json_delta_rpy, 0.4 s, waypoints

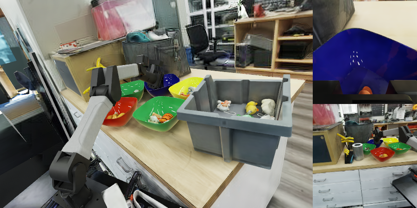R 665 85 35, 76 -20 -62, -29 -96 -5, 23. Camera -103 -418 437, 71 52 -46, 48 -85 -22

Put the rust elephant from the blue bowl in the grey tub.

{"arm": {"position": {"x": -20.6, "y": 2.8, "z": 78.0}, "rotation": {"roll": 0.4, "pitch": -2.6, "yaw": -0.1}, "grip": 0.76}}
